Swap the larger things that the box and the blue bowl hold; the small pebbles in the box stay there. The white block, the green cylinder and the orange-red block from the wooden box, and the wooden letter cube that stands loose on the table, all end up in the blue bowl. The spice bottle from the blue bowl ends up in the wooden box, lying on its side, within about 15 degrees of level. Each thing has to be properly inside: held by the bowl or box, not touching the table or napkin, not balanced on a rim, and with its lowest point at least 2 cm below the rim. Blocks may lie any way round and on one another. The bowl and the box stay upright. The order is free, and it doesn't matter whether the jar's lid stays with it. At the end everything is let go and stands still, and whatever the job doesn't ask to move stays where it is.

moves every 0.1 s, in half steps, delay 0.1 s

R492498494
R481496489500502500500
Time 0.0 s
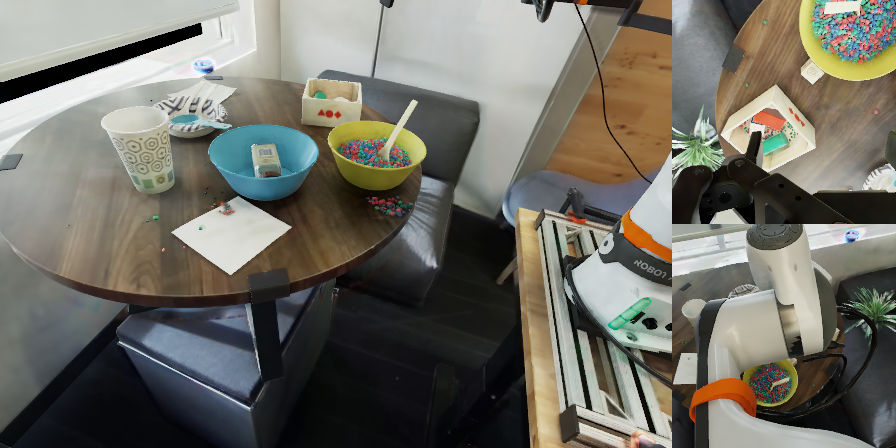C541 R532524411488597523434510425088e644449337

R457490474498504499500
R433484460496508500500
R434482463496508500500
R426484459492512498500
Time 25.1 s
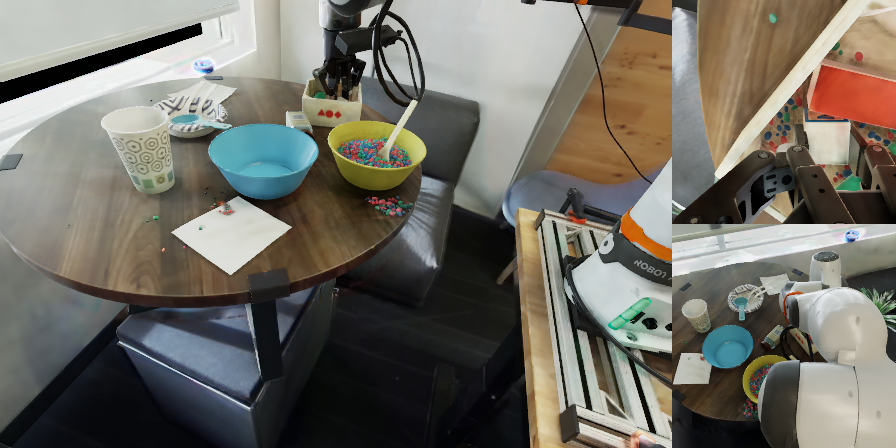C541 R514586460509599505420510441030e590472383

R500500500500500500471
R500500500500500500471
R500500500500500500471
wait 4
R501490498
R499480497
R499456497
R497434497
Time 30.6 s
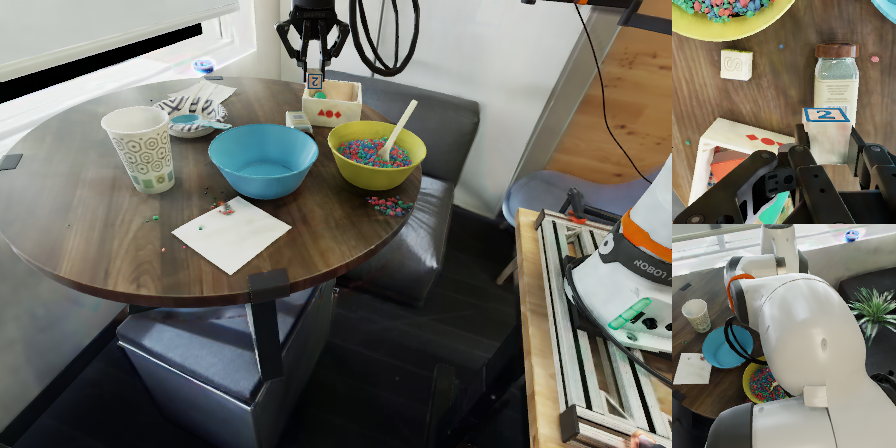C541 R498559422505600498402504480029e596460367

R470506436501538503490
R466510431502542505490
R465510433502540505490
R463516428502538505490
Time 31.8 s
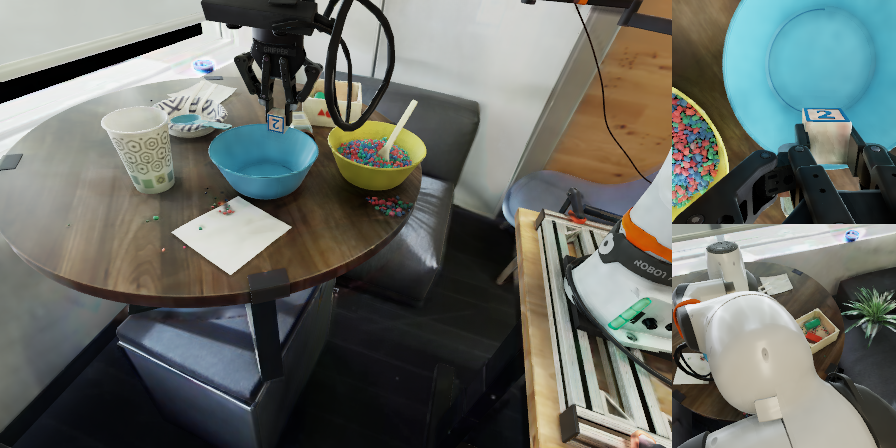C541 R486567388500600495402501521029e594459359

R479564497501510503490
R479556502501508503490
R480546504503508503490
R480540504503508503490
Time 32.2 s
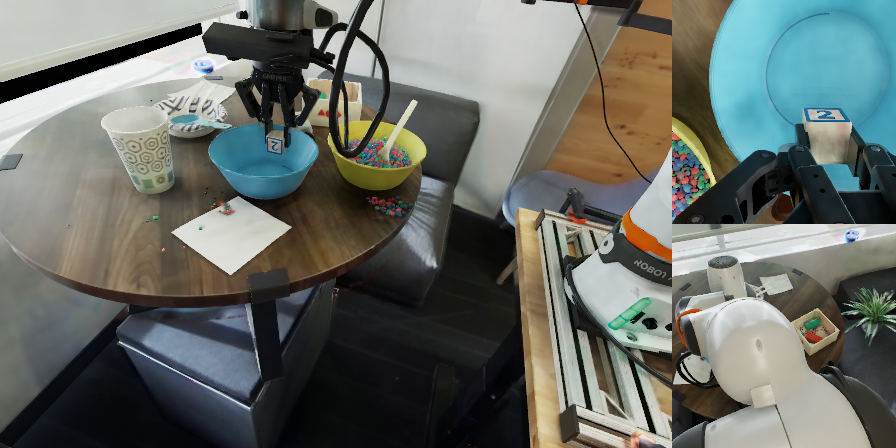C541 R486575387500600494403502522029e591461360

R482538505503506503490
R482532505504506502490
R483530508504506502490
R483528508504506502490
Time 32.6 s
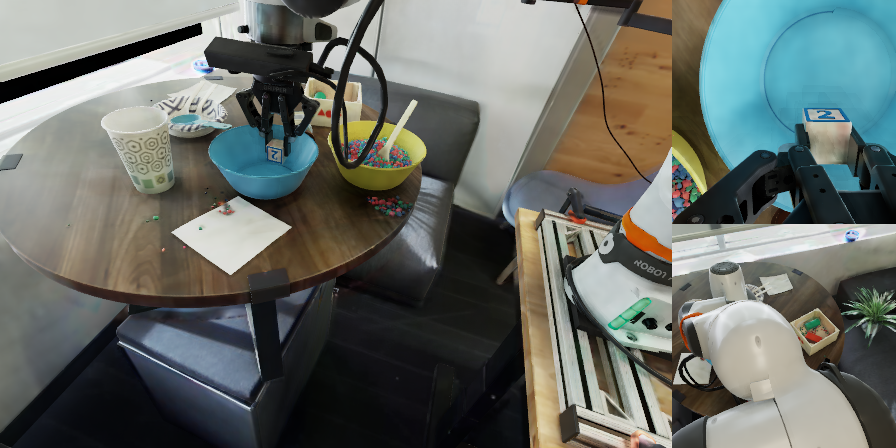C541 R486579387500600494403501523029e590462360

R484528510503506503490
R484526510503506503490
R484522510504506502490
R485518509504506502490
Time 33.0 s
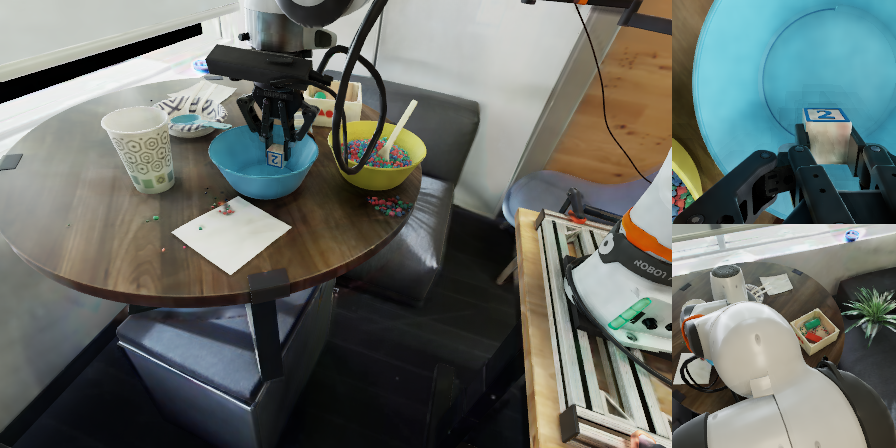C541 R486582387500600494403501523029e589463361

R483516508504506502490
R483514508504506502490
R483514508503506503490
R482514509503506503490
R483514508504506502514
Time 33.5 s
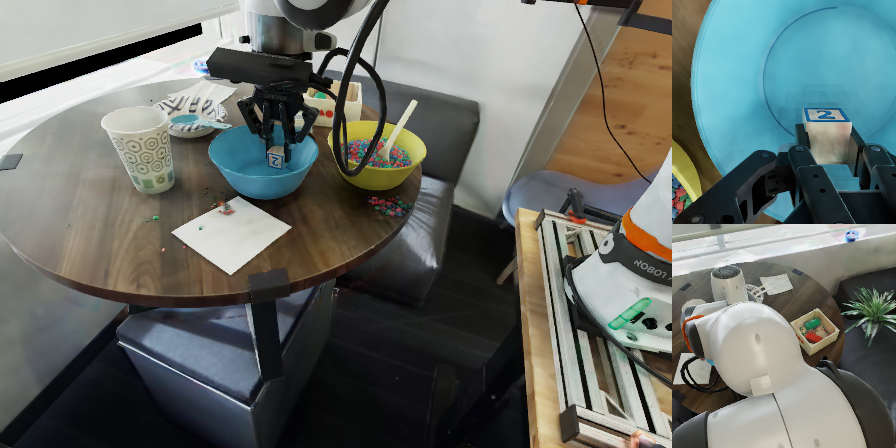C541 R486582387500600494403501523029e588463361

R486514507502504501509
R488508503502502501509
R489502504
R492498503
